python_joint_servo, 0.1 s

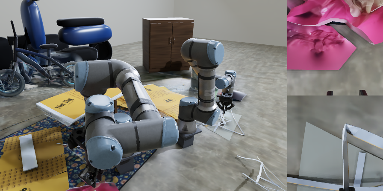R joints -162 -77 -143 -50 90 161, -37 -571 179, -1 0 -100, 81 59 0, 6. L joints 77 -116 -69 88 -84 -42, -394 504 375, 15 8 -98, 48 -87 0, 30. Camera -921 611 922, 80 -44 -41, -49 -87 0
right.servo_j([-2.836, -1.346, -2.494, -0.873, 1.565, 2.811])
right.gripper.move(0.006)
left.servo_j([1.339, -2.033, -1.210, 1.542, -1.458, -0.741])
left.gripper.move(0.030)

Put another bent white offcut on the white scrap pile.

right.servo_j([-3.086, -1.597, -2.484, -0.628, 1.567, 2.563])
right.gripper.move(0.000)
